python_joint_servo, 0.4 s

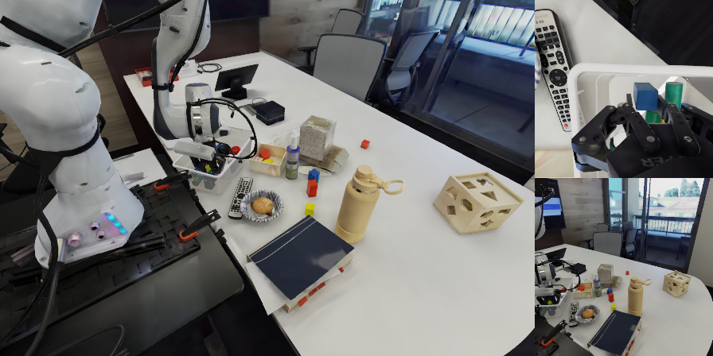R joints 24 42 -3 -143 -44 180 29, 316 182 51, -7 -5 -100, -59 81 0, 41. Camera 81 -543 684, 43 62 -66, 82 -57 0
arm.servo_j([0.415, 0.726, -0.047, -2.499, -0.776, 3.149, 0.502])
arm.gripper.move(0.041)

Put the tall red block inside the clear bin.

arm.servo_j([0.410, 0.712, -0.042, -2.508, -0.776, 3.138, 0.501])
